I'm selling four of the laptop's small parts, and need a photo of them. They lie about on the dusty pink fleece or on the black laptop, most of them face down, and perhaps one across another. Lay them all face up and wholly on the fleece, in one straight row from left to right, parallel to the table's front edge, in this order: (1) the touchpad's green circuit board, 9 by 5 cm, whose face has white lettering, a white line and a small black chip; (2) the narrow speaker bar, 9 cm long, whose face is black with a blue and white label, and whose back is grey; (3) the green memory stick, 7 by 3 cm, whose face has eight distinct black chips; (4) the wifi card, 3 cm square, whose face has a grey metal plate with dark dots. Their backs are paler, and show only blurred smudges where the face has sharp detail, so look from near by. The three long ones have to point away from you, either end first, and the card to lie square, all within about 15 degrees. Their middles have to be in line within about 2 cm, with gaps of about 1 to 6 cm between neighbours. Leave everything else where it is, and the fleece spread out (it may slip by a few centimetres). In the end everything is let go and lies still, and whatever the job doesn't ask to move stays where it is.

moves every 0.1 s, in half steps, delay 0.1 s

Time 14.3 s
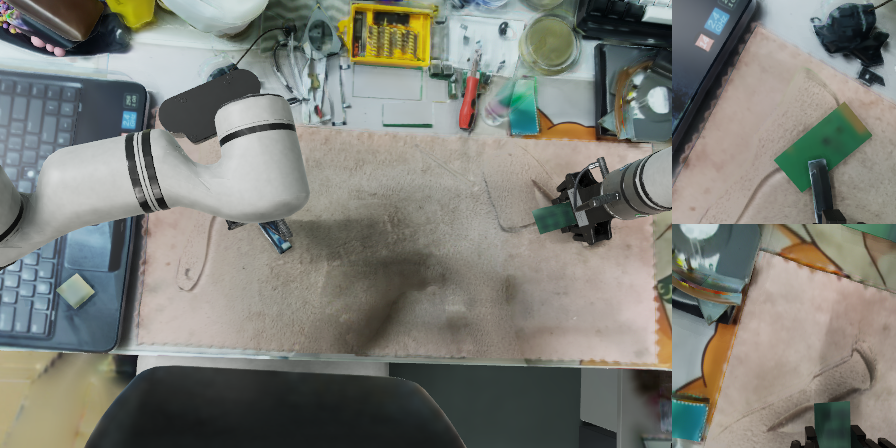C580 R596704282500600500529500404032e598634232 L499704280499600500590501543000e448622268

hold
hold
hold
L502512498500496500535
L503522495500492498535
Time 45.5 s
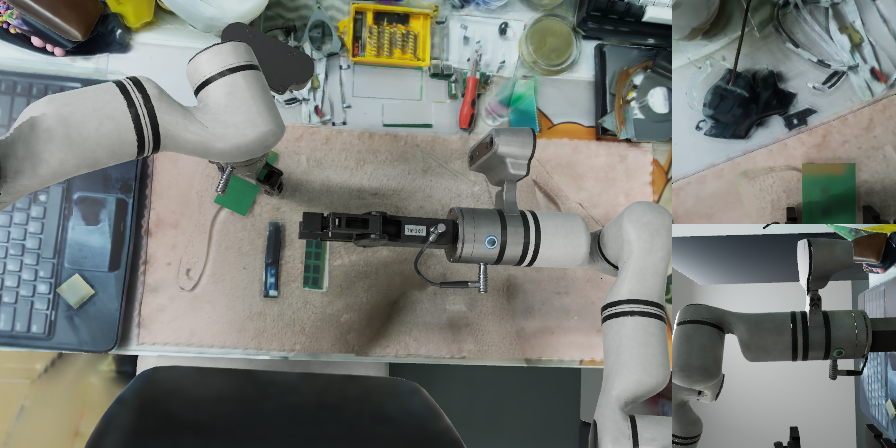C580 R509662271400499504499600500058e585646219 L494714293500600500590499457058e448611274

hold
hold
hold
L498502500500498502476
L498502500500498502476
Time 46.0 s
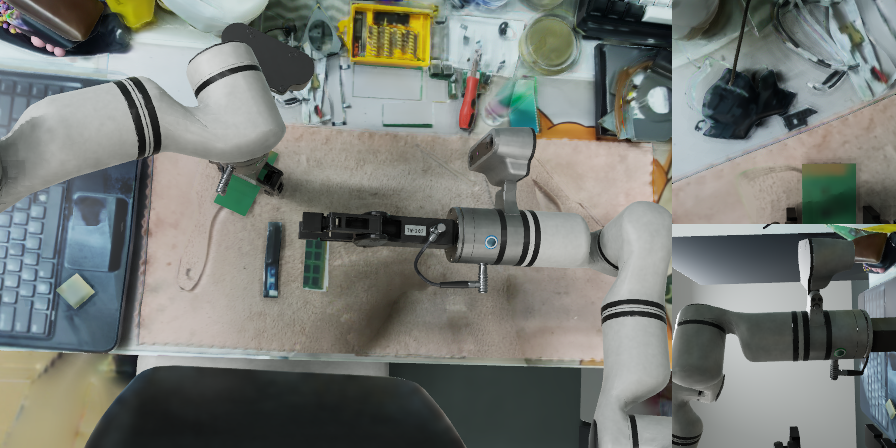C580 R509662271400499504499600500058e585646219 L494714293500600500590500457053e448611274

L498502498500500500482
L496502501500500500493
L496502501500500502493
L496502501500500502493
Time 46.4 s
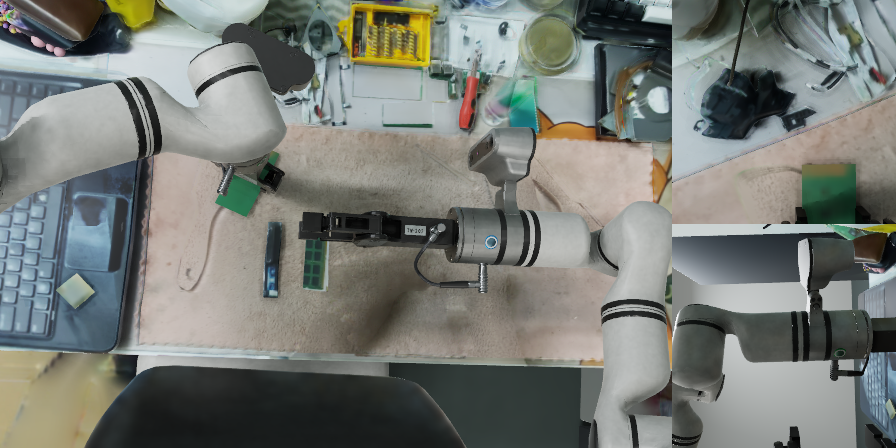C580 R509662271400499504499600500058e585646219 L494714293501600500590499457043e448610274

L496466501
L496432501
L503448504
L503482504
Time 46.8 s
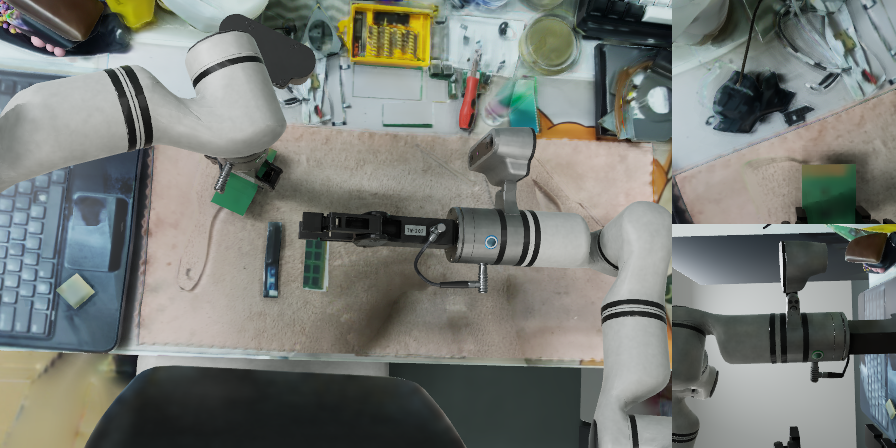C580 R509662271400499504499600500058e585646219 L494706293500600500590500457043e446608275

hold
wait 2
L502486498500496486490
L505472495497494472490
L498468498496490466490
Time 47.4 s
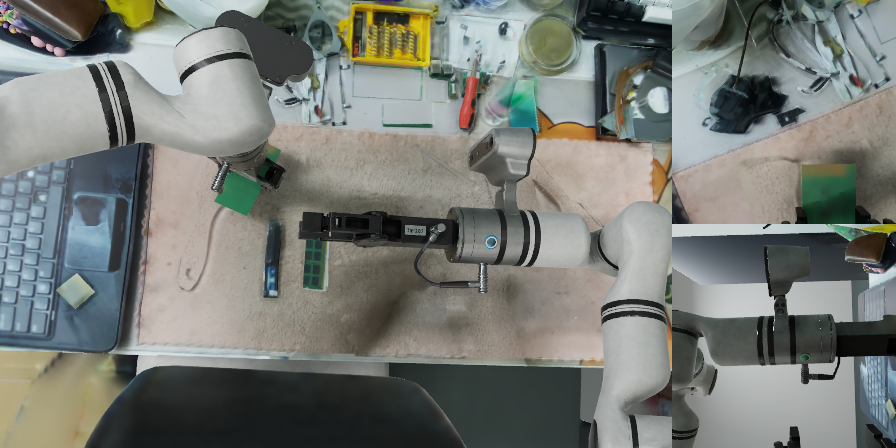C580 R509662271400499504499600500058e585646219 L495703292509600499591491458042e439607275

L499468494496490466490
L500470490496490466490
L502470489496490466490
L502470489496488466490
